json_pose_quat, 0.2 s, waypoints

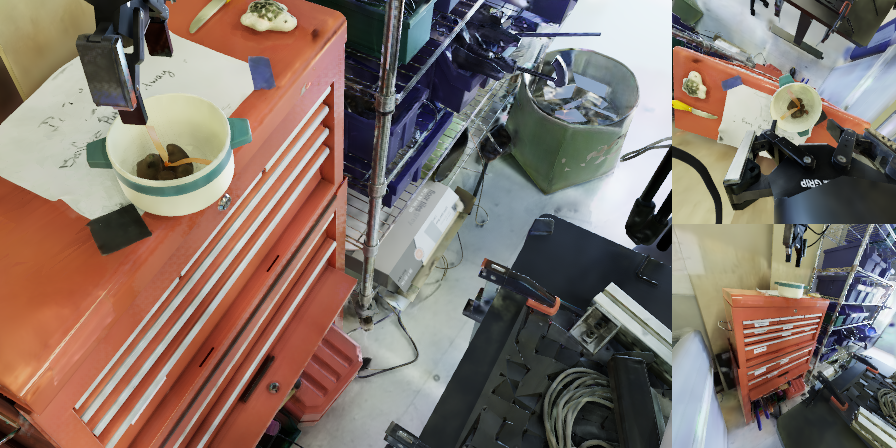R 664 98 126, 0 0 -100, -47 88 0, 83. Camera 267 393 544, 33 -50 -80, -84 -55 0
{"arm": {"position": [0.664, 0.098, 0.126], "rotation": [0.000, -0.241, 0.971, -0.002], "gripper": 0.083}}

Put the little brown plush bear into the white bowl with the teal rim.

{"arm": {"position": [0.663, 0.097, 0.125], "rotation": [0.001, -0.240, 0.971, 0.000]}}
